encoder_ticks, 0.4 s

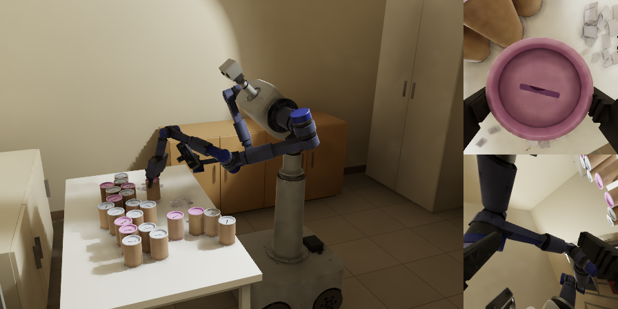R joints -61 110 92 -103 98 73 22, 567 -37 241, 41 82 40, -37 55 -75, 82. L joints -24 118 -35 -39 -37 84 -21, 730 -51 101, 23 -17 -96, -57 -82 1, 70. Base. Camera 989 1879 949, -31 -89 -34, -94 33 0
1357,3296,3096,875,3165,2884,2303,82,1777,3386,1653,1607,1629,3003,1806,70,0,0,2048

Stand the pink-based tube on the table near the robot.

1357,3296,3096,875,3165,2884,2303,82,1781,3386,1679,1618,1611,2981,1808,82,0,0,2048
